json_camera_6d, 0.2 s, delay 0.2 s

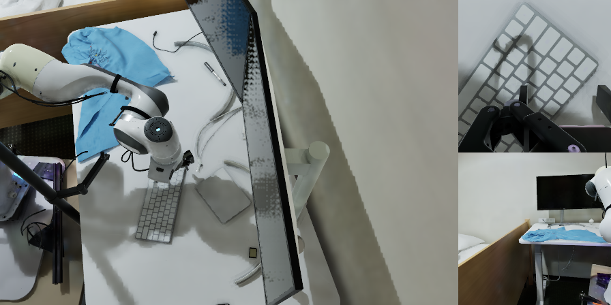R -180 71 1228, -1 37 93, 86 -47 19, 76. Camera 1156, -1 -46 -89
{"arm": {"position": [-0.180, 0.071, 1.228], "rotation": [-0.508, -0.801, 0.318, 0.862, -0.469, 0.195], "gripper": 0.076}}

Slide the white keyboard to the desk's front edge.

{"arm": {"position": [-0.164, 0.098, 1.202], "rotation": [-0.809, -0.544, 0.223, 0.588, -0.733, 0.343], "gripper": 0.083}}
